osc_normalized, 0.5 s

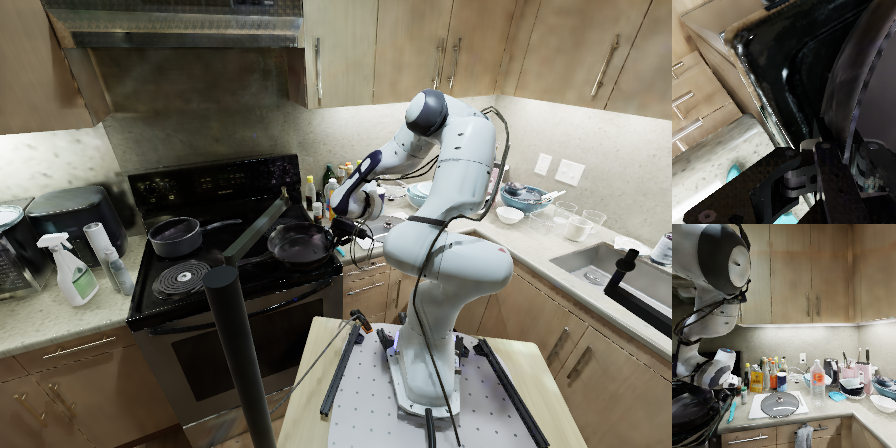R 455 309 101, -3 38 -93, -9 92 38, 11. Camera -523 156 811, 85 12 -52, 13 -99 0

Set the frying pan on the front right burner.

[0.001, 0.005, 0.003, 0.007, 0.010, 0.003, -0.17]
